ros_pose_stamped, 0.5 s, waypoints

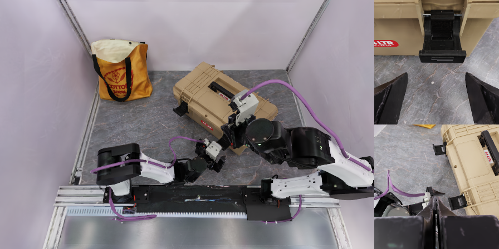R 134 -85 402, 74 55 -39, 58 -82 -5, 0. L 172 -89 110, 74 -64 -22, -66 -75 -2, 81. Camera -166 9 954, 49 3 -87, 1 -100 -3
right_pose: {position: {x: 0.1342, y: -0.0848, z: 0.4017}, orientation: {x: -0.797, y: -0.240, z: -0.521, w: 0.186}}
right_gripper: {position: 0.0000}
left_pose: {position: {x: 0.1720, y: -0.0890, z: 0.1101}, orientation: {x: 0.729, y: -0.280, z: 0.588, w: 0.213}}
left_gripper: {position: 0.0812}

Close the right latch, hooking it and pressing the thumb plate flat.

right_pose: {position: {x: 0.1633, y: -0.1137, z: 0.3457}, orientation: {x: -0.834, y: -0.149, z: -0.497, w: 0.185}}
left_pose: {position: {x: 0.1710, y: -0.0956, z: 0.1175}, orientation: {x: 0.723, y: -0.281, z: 0.593, w: 0.217}}
left_gripper: {position: 0.0818}
